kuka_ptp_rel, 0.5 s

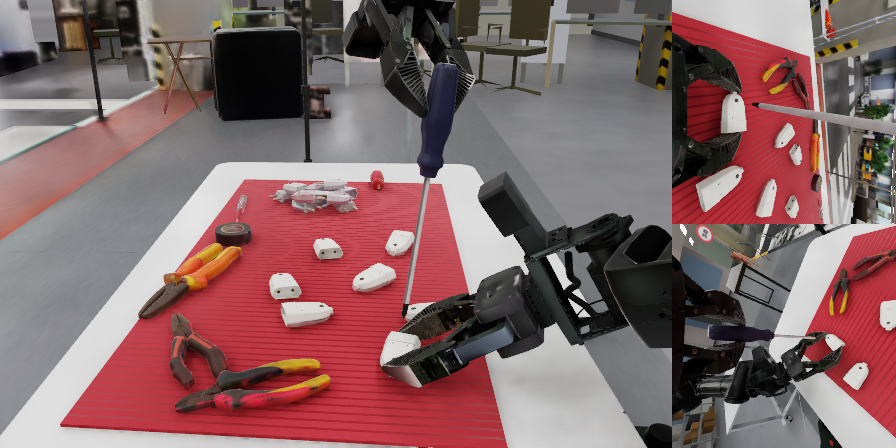R joints -89 -20 88 -90 133 -25 -47, 422 186 284, -18 72 -67, -91 -38 -16, 26. L joints -6 56 -48 -109 55 5 29, 456 200 15, 81 -22 -54, -25 -97 2, 61. Camera 483 787 395, 6 -93 -36, -100 -6 0

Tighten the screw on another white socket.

R: PTP_REL {A1 0.87, A2 4.91, A3 2.81, A4 11.15, A5 5.89, A6 12.25, A7 -10.34}
R: GRIP(0.0)
L: PTP_REL {A1 -5.89, A2 6.08, A3 -2.47, A4 8.59, A5 -7.93, A6 -3.09, A7 -32.05}
L: GRIP(50.0)
